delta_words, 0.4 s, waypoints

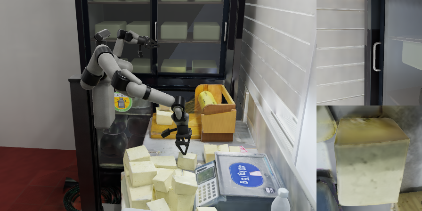R 136 756 1443, 14 99 -2, 20 -1 98, 89. L -13 363 2199, 93 29 23, -24 1 97, 89. Camera 857, 0 34 94, 100 0 0

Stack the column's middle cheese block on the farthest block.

R right 6 down 54 tipaway 0 open 1 L left 1 away 2 tipaway 0 close 1
